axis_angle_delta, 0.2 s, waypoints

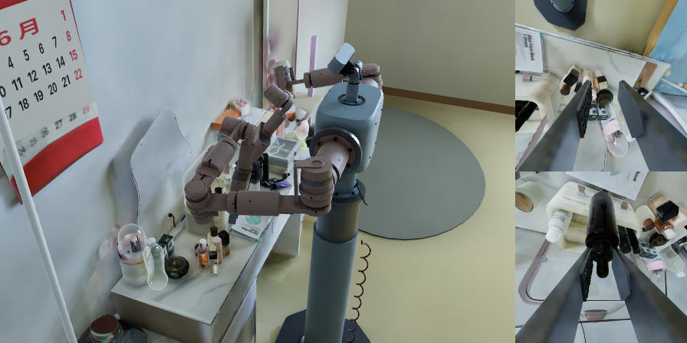R 404 22 286, 54 17 -83, -31 95 0, 23. L 309 286 254, 13 20 -97, -24 96 17, 31. Camera -254 1454 1335, 31 -77 -56, -93 -37 0

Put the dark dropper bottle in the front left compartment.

right position: 2.1 3.7 -1.3; rotation: 0.31 -0.66 0.68 5.2; gripper: 1.7
left position: 0.0 0.0 0.0; gripper: 2.9
